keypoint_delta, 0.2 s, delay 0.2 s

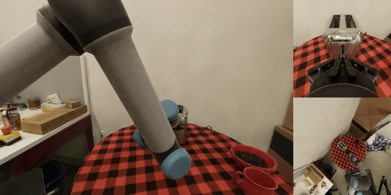R 141 332 625, 23 64 73, 95 0 -31, 2. Camera 457, 0 24 97, 100 0 0

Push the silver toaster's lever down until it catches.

R501519500504499499496499501
